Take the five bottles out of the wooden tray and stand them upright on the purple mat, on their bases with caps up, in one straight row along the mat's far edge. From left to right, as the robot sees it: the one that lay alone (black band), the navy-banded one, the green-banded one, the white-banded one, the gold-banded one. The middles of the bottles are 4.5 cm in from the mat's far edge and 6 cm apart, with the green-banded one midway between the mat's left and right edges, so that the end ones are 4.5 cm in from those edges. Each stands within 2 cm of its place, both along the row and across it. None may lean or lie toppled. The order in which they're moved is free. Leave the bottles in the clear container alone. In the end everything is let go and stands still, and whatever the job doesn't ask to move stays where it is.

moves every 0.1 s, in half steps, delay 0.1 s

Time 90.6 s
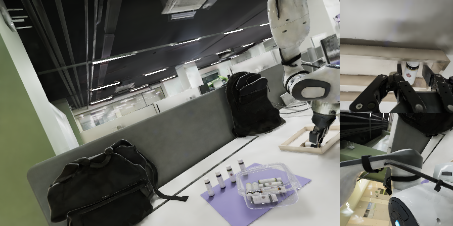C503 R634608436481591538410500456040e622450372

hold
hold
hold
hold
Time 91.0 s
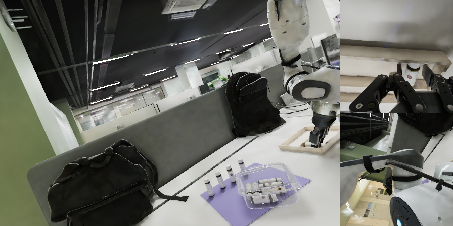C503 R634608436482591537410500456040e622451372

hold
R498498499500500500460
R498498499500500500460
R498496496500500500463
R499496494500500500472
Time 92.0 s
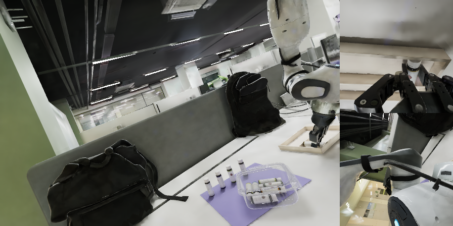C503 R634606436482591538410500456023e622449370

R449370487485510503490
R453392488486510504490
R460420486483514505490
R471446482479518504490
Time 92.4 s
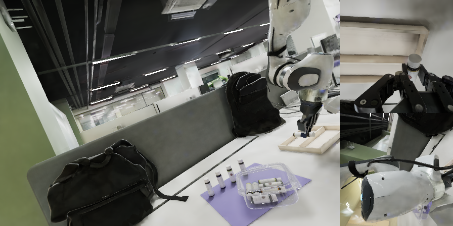C503 R627592438480592533410495458023e624440362

R474460484472522503490
R471466485469524503490
R456466488464528507490
R460470486469524506490
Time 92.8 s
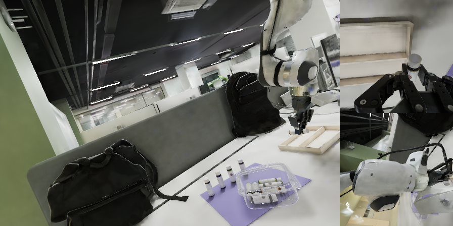C503 R622587437480596520406487468023e624437357

R453468488460530509490
R445468495453536511490
R437466505444540512490
R432468514440542511490
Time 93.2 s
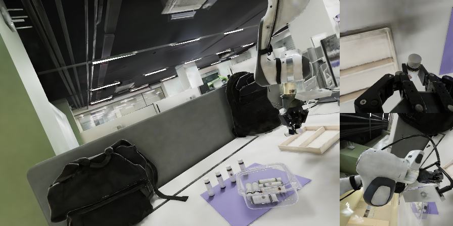C503 R613583435475597501404475487023e621436356

R431478519438544509490
R434490521435542507490
R437502521434542506490
R438508522432540504490
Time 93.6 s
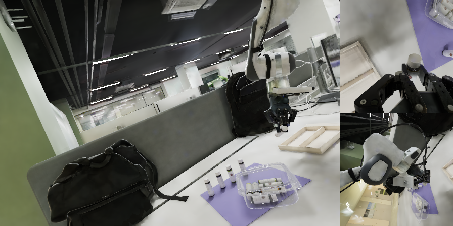C503 R601578436463590478407466516023e619440360

R438512522432542504490
R437514524433542507490
R433514523434544509490
R430514523433544510490
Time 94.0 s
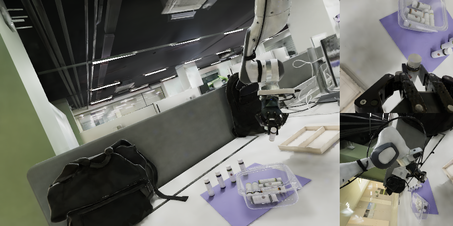C503 R591578437452578459415471544023e618450370

R427514523433542510490
R426518522430542510490
R424520521430542510490
R412536524434538509490
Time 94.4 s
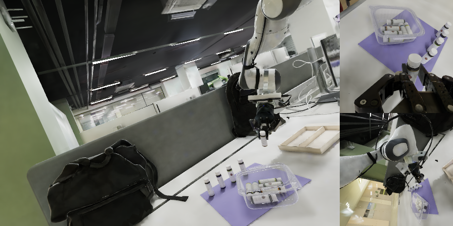C503 R582579438439561450427481565023e619462379

R402550526440534508490
R407570523455524505490
R418586522470514502490
R445586517481506498490
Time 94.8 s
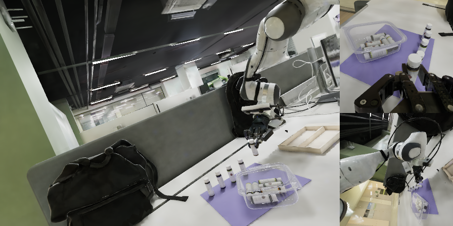C503 R567588441427544447440495580023e619478387

R465582518487502497490
R487548513491502495490
R498518506491504495490
R502498504493504497490
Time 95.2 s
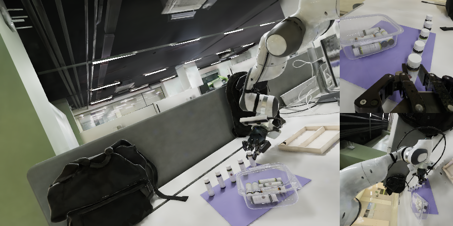C503 R563598441427542446439497579023e618488389

R502490504494504495490
R500490503494504495490
R500492500491504495490
R501492498491504495490
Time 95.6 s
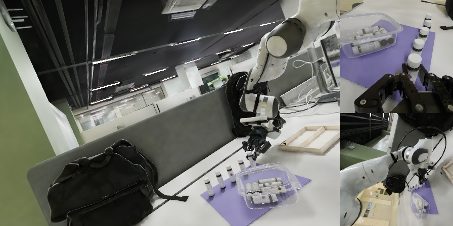C503 R563597442427542446439496579023e618488389

R501492498491504495490
R501492498493502497490
R501492498
R503494497
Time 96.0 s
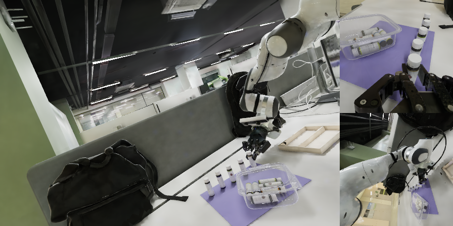C503 R563597442426541447441500581023e619488389

R503496497
R504498495
R503500497
hold
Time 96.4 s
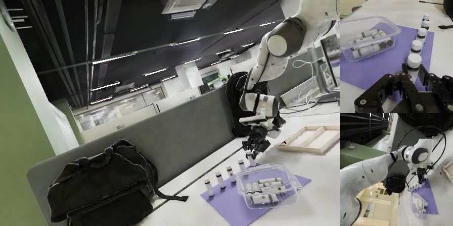C503 R563596442427541446441501581023e619488389

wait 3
R500508500
R500514500
R500516500
R499520502
R499526504
R499528504
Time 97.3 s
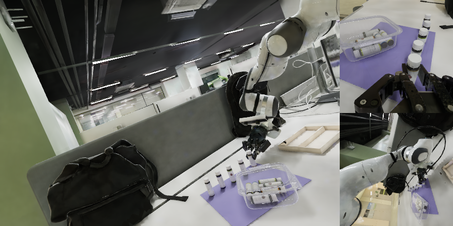C503 R563596441427541445440501580023e619488389

R499532504
R498534506
R498532506
R498534506
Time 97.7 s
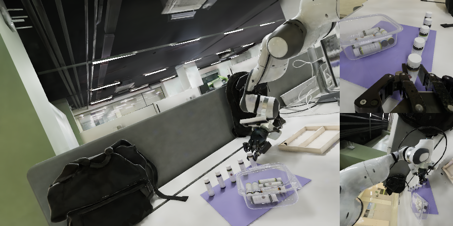C503 R563599441427541445440501580023e619490390

R498536506
R498532506
R500500500500500500490
hold
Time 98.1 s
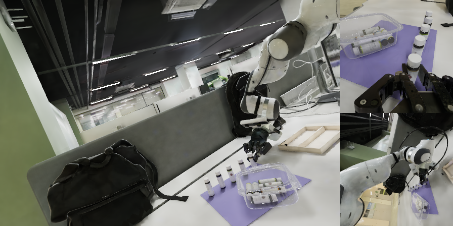C503 R563599441427541445440501580023e620491390

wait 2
R500500500500500500527
R500498500500500500527
R500498500500500500526
R500496500500500500518
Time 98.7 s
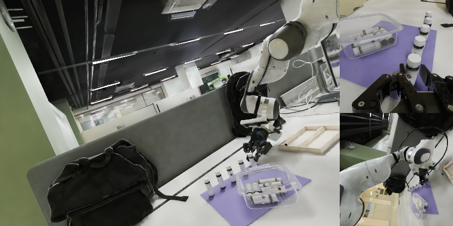C503 R563599441427540445440501580039e620491390

R509488505500500500510
R517480511
R534456522
R546436532
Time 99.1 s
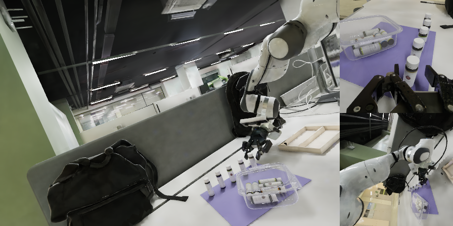C503 R564597442427540445440501580049e620490390

R554418538
R557406541
R549412535
R540424527
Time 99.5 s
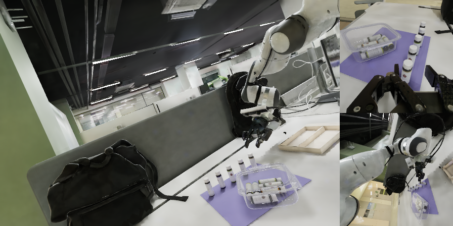C503 R571585447427540445440501580049e624486390

R526444519
R517462511
R509482505
R504496501
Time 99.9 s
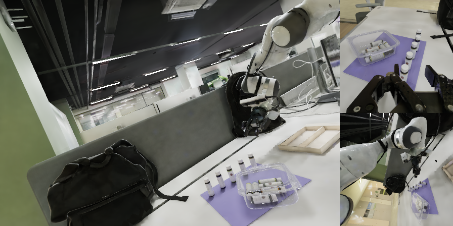C503 R576574451427540445440501580049e627481389

R503504500
R501506498
R501506498
R501506498
R500506500
R500506500
R498506499
R498506499
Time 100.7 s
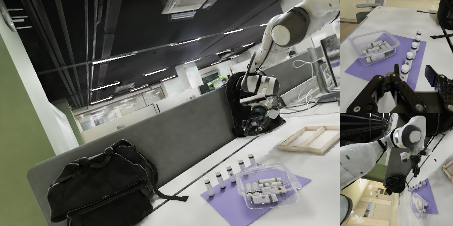C503 R576574451427540445440501580049e627481389

R497504500
hold
hold
hold
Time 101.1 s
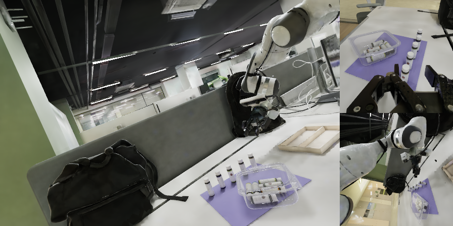C503 R576575450427540445440502580049e626481389

hold
hold
hold
hold
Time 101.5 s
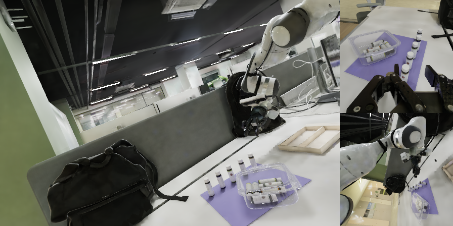C503 R576575451427541445440501580049e626481389

hold
hold
hold
hold
